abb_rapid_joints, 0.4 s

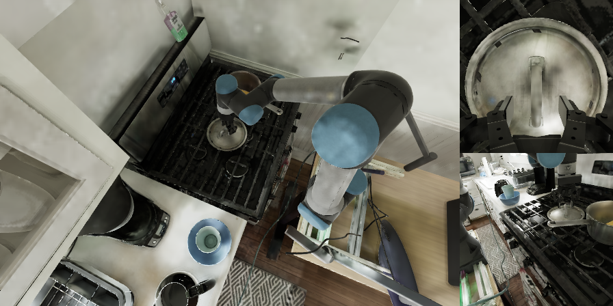R joints -206 -75 115 -130 -90 101, 520 -100 90, 1 0 -100, -80 60 0, 50. Camera 297 397 967, 16 -39 -90, -92 -39 0
MoveAbsJ [-205.6,-75.1,114.9,-129.9,-89.7,100.9], vmax, fine, tool0;
g_MoveTo 50.0;

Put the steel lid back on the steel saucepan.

MoveAbsJ [-205.5,-74.6,114.8,-130.0,-90.1,101.6], vmax, fine, tool0;
g_MoveTo 8.8;
